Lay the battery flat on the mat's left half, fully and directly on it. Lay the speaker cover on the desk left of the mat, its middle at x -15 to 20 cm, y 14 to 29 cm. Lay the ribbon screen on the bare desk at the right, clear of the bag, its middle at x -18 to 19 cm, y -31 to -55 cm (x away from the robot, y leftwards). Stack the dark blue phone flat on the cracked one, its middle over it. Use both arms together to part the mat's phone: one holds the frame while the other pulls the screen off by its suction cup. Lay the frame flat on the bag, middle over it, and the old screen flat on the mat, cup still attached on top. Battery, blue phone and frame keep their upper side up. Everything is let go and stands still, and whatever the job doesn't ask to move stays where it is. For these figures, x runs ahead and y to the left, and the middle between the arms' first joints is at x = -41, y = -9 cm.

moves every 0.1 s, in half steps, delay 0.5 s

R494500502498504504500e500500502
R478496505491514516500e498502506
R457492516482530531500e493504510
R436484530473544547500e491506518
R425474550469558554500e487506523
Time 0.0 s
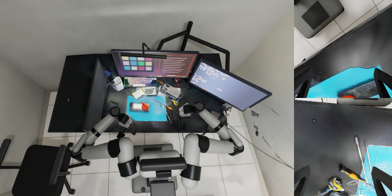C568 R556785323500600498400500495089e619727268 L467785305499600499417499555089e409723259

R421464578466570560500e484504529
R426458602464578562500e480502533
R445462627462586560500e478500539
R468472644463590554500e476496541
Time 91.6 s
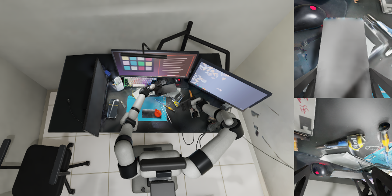C568 R573790356478588542412501453089e597681283 L541800391575564517522499403074e470743301

L496502504
L496502502
hold
hold
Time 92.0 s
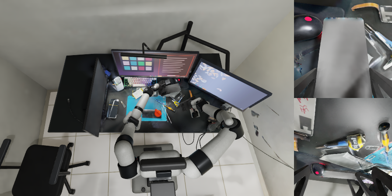C568 R573790356478588542412501453089e597681283 L544799391575564516522499402074e474742302

hold
hold
hold
L500512500
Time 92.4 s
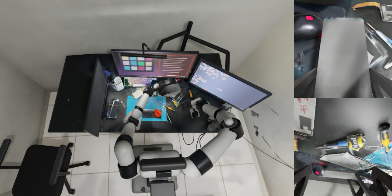C568 R573790356478588542412501453089e597681283 L543800391575564517523499403074e474742302

L500524500
L500532500500498500490
L506516498
L510512499
L506518498
L506520496
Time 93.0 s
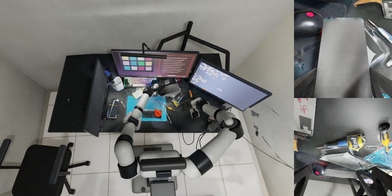C568 R573790356478588542412501453089e597681283 L542802392573566517523500403074e474741302

L508514494
L510506495500502496517
L508502496500502498517
L504504496500500498514
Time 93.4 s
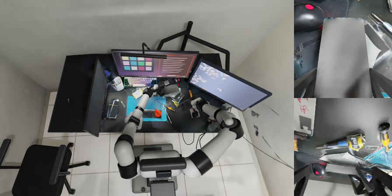C568 R573790356478588542412501453089e597681283 L541806392573566518524500403074e477741303

L504504494
L502504494
L502504496
L500504498
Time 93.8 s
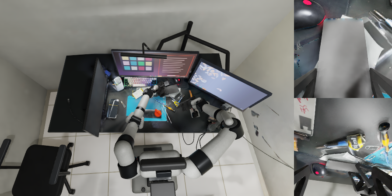C568 R573790356478588542412501453089e597681283 L542807392573565519524501403087e478740303

L500490498
L500480498
L498474502
L496476496
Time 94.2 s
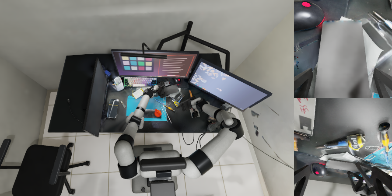C568 R573790356478588542412501453089e597681283 L543807392574565519524501403089e478741303

L497476490
L497474488
L495480484
L495482482
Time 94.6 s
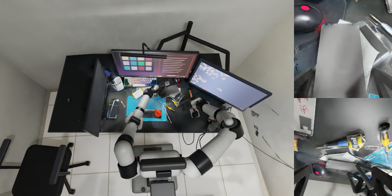C568 R573790356478588542412501453089e597681283 L543805391574564518524500403089e476742302

L499488488
L499488488
L499484482
L501478480
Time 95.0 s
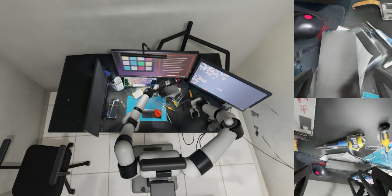C568 R573790356478588542412501453089e597681283 L543799389574565519524501403089e470744301

L501478480
L499480480
L501480478
L499480480
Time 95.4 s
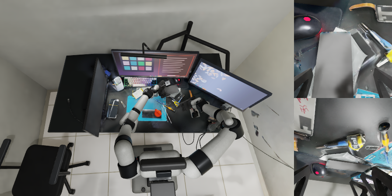C568 R573790356478588542412501453089e597681283 L543795386574565519524501403089e466745299

L501482480
L501492488
L500500492
L500504496
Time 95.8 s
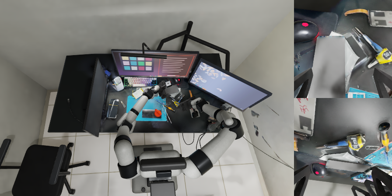C568 R573790356478588542412501453089e597681283 L543790383574565519524501403089e462746297

L502502496
L502502496
L502502496
L502500496
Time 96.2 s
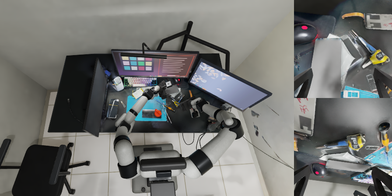C568 R573790356478588542412501453089e597681283 L543788381574565519524502403089e460746297

hold
hold
hold
hold
L482516499494498508500e496488506
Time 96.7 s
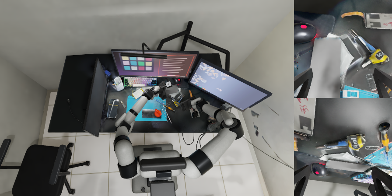C568 R573790356478588542412501453089e597681283 L543788381574565519524501403089e460746297

L430554502482490531500e485462517
L345584509471478558500e472426526
L261578518468464576500e462400530
L218538520471454580500e463392524
L234494519480452569500e471400516
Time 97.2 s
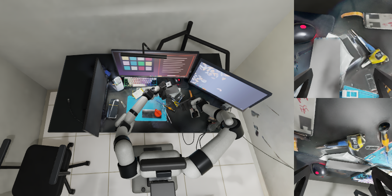C568 R573790356478588542412501453089e597681283 L543789380573566518524500403089e459743297

L319470513489466545500e483430509
L423476510499486518500e494468504
L490488505
L504498500
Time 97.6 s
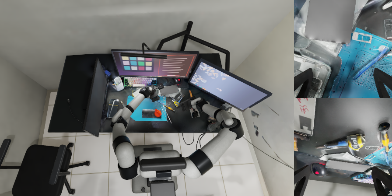C568 R573790356478588542412501453089e597681283 L503806379531595509546494412089e454731301

L504496504
L504496504
L504494504
L504496504
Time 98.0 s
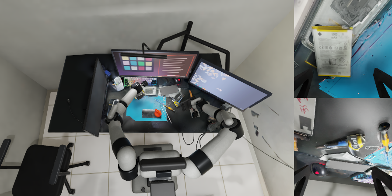C568 R573790356478588542412501453089e597681283 L479803380510599508561500420089e451721302

L504496504
hold
hold
hold
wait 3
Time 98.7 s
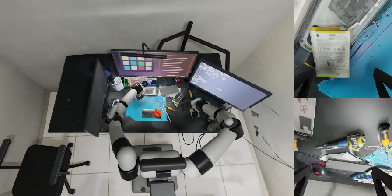C568 R573790356478588542412501453089e597681283 L479802380510599508560500420089e451721302

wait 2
L499508510496500500487
L499514520494500498487
L503514522494500496493
L509510523496500496500
L507508512
L508512506498500498500
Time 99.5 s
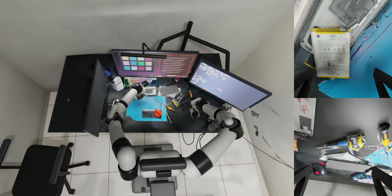C568 R573790356478588542412501453089e597681283 L479803381510599508560500420083e453721303

L504516506498500496500
L502518504
L502522496
L504522494
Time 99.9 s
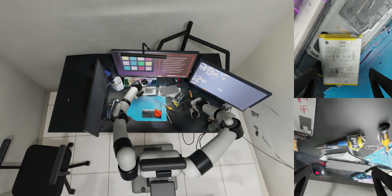C568 R573790356478588542412501453089e597681283 L479805385512599505560497420075e460720306

L504516494
L500516494
L500518494
L500516494
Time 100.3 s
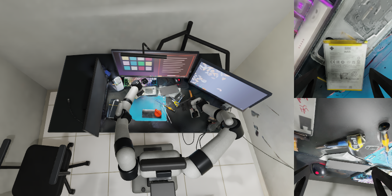C568 R573790356478588542412501453089e597681283 L479807387513599506560497420075e464720307

L500512494
L500506496
L498506496498500500473
L498506496498500500473
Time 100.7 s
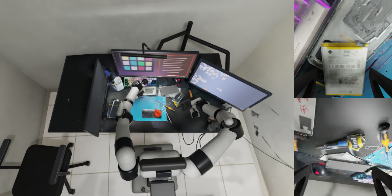C568 R573790356478588542412501453089e597681283 L480809387513599506560496420075e465721307

L500506494498498500485
L500504496
hold
L500504498
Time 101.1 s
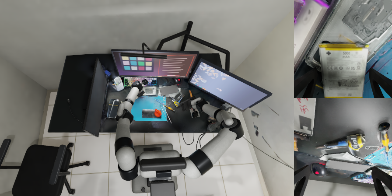C568 R573790356478588542412501453089e597681283 L480810387513599505560496420064e466722307

L502496498
L502486498
L498476498
L496464504
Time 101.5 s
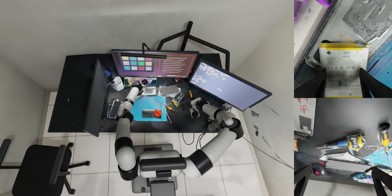C568 R573790356478588542412501453089e597681283 L480810387513599505560496420048e466722307

L489462509
L493470510
L498484506
L498492504
L498492504
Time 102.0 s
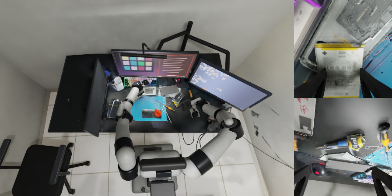C568 R573790356478588542412501453089e597681283 L481808385514599504560494420048e464721307

L498490504
L498490504
L498492504
L500494504
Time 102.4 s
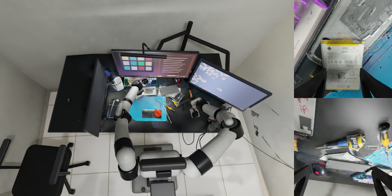C568 R573790356478588542412501453089e597681283 L480806386514599504560495420048e463720307

hold
hold
hold
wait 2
L492502494500502500527
